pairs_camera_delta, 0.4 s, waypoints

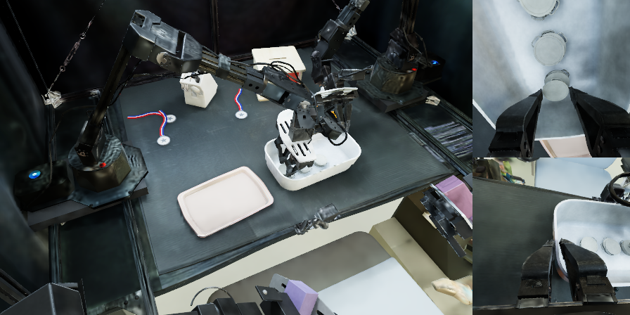R 298 -79 902, 28 94 -18, -88 17 -44, 5. L 130 24 857, -1 68 73, 27 71 -65, 36. Camera 680, 0 -68 -73

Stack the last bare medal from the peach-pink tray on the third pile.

R: position x=+0 y=+0 z=+0 grip=-4 | L: position x=+2 y=+2 z=+1 rotation rx=+0.0 ry=+0.4 rz=-0.6 grip=-11
